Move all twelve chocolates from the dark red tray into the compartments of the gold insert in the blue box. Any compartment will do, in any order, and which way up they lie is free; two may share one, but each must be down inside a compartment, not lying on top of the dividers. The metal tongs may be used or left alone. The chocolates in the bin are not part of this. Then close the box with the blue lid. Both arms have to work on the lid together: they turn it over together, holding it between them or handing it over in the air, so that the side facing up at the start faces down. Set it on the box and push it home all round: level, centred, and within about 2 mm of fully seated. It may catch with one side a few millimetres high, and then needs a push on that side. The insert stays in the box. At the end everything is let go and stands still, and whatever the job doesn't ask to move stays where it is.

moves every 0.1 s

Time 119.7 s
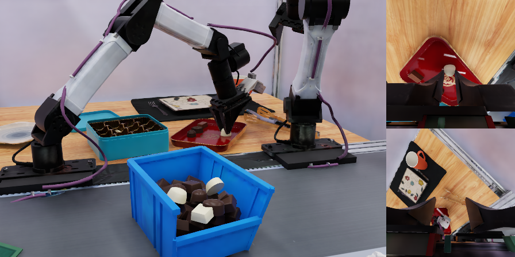C516 R577523562521574564583521448085 L526582528532594515545499411029

L500500500500500500491
L500500500500500500491
L500500500500500500491
L499487499
L498474499
L489464496
L482453493
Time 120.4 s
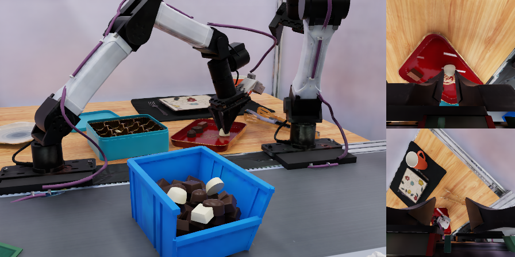C516 R577523562521574564583521448085 L524581527529595514545499411029

L472451490
L464450486503501497490
L459455485503501497490
L458462489503501497490
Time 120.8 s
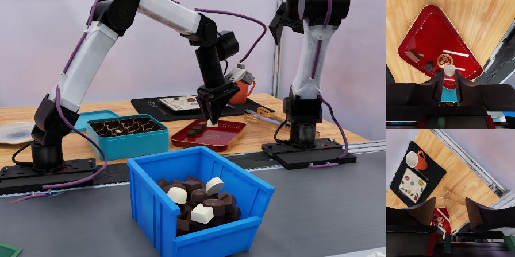C516 R577523562521574564583521448085 L514572520528595513545499411029

L460468492503501496490
L460473492503502496490
L461474491503502496490
L462474491504503496490
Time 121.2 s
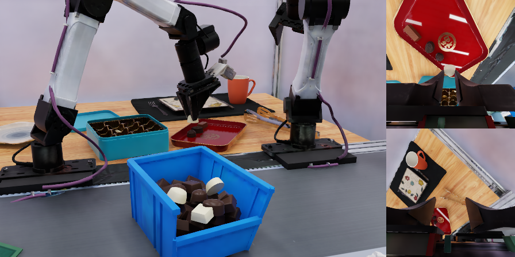C516 R577523562521574564583521448085 L500568515528595513546499411029

L462476491504503495490
L461479490504503496490
L460483489503502496490
L461485489503502496490
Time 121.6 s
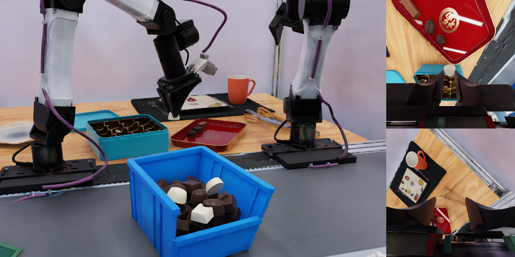C516 R577523562521574564583521448085 L489565511528595514546499411029

L461487488503503496490
L460489488503503497490
L460489488503503497490
L460490488502503497490
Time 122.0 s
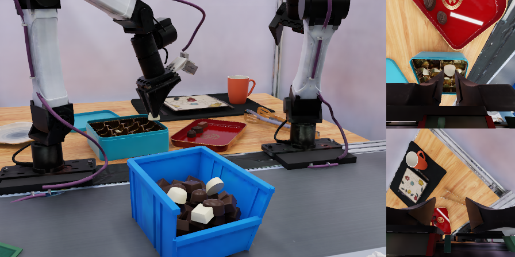C516 R577523562521574564583521448085 L474564506530594515547499412029

L459491486502504497490
L458493484501504498490
L457494480500505499490
L458495480500505500490
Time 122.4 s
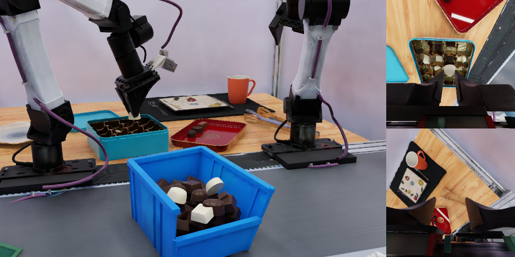C516 R577523562521574564583521448085 L462562502532593517547500412029

L469496484499505500490
L473499484499505500490
L476501485498505500490
L475503484498504500490
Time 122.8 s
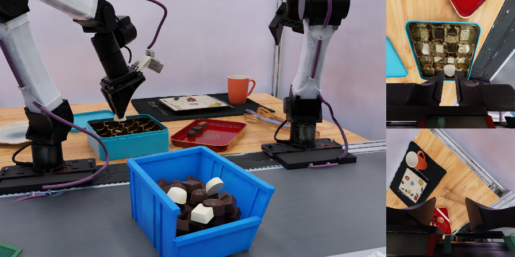C516 R577523562521574564583521448085 L453563499532593517547500412029

L479500486498504500490
L485501488499504500490
L489504489498504500490
L490506490498503500490
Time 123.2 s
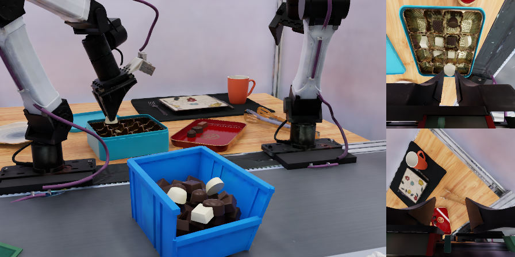C516 R577523562521574564583521448085 L449564497531594517546500411029

L490505491498503499490
L492504493499503499490
L493503493500503498490
L494503494500503498490
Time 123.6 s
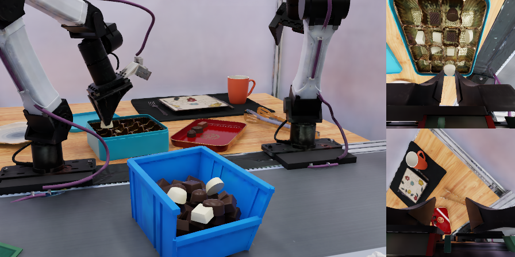C516 R577523562521574564583521448085 L447566496531594515546499411029

L495501496500503498490
L498499498
L500498499501503498490
L500498498
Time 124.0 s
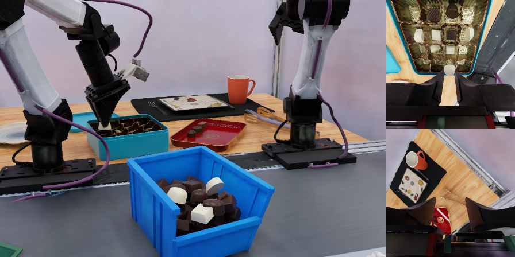C516 R577523562521574564583521448085 L445567495531594515545499411029

L500498498
L501497499
L501497499
L500498499
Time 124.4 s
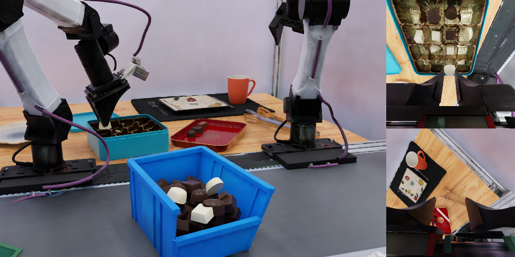C516 R577523562521574564583521448085 L446566495533593515544500410029

L500499498
hold
L499500498
L499500498
